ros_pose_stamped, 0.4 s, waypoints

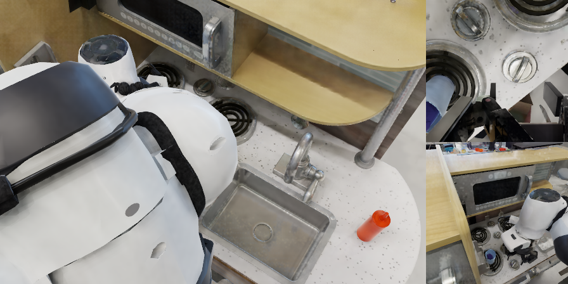R 486 114 67, -3 5 -100, -68 -73 -2, 58. Camera 222 -305 911, 41 30 -86, 59 -81 0
pose: {position: {x: 0.4856, y: 0.1140, z: 0.0665}, orientation: {x: -0.931, y: 0.364, z: 0.022, w: 0.020}}
gripper: {position: 0.0580}

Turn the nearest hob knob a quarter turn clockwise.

pose: {position: {x: 0.4834, y: 0.1079, z: 0.0207}, orientation: {x: -0.931, y: 0.364, z: 0.002, w: 0.000}}
gripper: {position: 0.0585}
